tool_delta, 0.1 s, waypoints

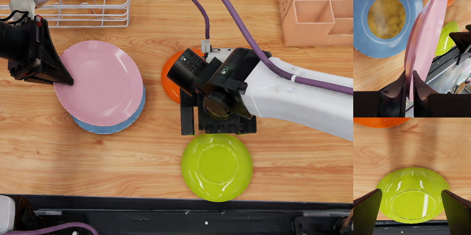R 68 640 213, 1 97 26, 100 -2 1, 84. L -216 550 283, 61 78 13, 79 -61 -3, 4. Camera 698, -1 94 35, 100 1 0

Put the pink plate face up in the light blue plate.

R504502496500503500500 L511479514471500484496
